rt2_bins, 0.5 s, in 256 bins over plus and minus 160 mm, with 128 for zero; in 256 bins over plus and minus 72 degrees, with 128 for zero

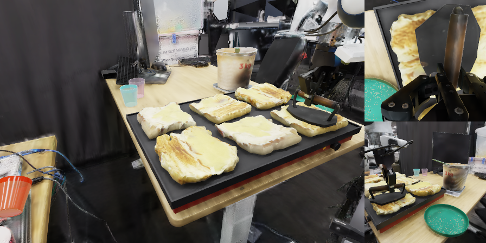R 382 -143 125, 5 -1 -100, 44 90 2, 21. Camera 205 528 382, 66 -57 -48, -66 -75 -2

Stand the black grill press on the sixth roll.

0 128 128 130 128 128 128 80
